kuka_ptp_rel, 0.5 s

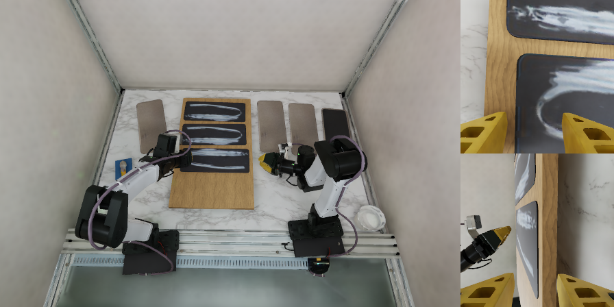R joints 7 105 12 69 -56 64, 276 -135 60, 42 88 -23, -3 -25 -97, 32. L joints -18 78 37 -13 2 -18, 314 185 75, 55 -24 -80, -10 -97 23, 40. Camera -195 44 979, 49 -5 -87, -8 -100 1

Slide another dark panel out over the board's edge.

R: PTP_REL {A1 0.80, A2 2.65, A3 1.22, A4 0.70, A5 0.46, A6 -0.05}
L: GRIP(39.5)
